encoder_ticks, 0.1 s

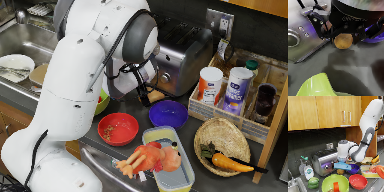R joints 8 28 17 -125 -59 162 107, 536 275 28, 33 0 -94, -49 -86 -17, 85. Camera -175 -479 978, 50 54 -68, 73 -68 0
2134,2362,2246,621,1382,3890,3267,85

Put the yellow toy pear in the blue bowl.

2132,2359,2247,617,1385,3888,3263,81
